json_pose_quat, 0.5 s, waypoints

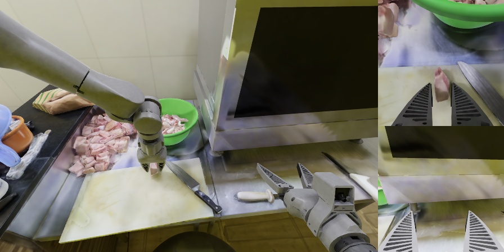R 345 -263 195, 93 -1 -37, -1 -100 2, 119. L 430 182 55, 14 13 -98, 15 -98 -11, 45. Base. Camera 59 27 625, 75 1 -66, 1 -100 0
{"right": {"position": [0.345, -0.263, 0.195], "rotation": [0.012, 0.827, 0.005, 0.562], "gripper": 0.119}, "left": {"position": [0.430, 0.182, 0.055], "rotation": [0.062, -0.993, -0.071, -0.077], "gripper": 0.045}, "base": [0.000, 0.000, 0.000]}

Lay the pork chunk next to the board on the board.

{"left": {"position": [0.429, 0.229, 0.090], "rotation": [0.061, -0.988, -0.127, -0.068], "gripper": 0.069}, "base": [0.000, 0.000, 0.001]}
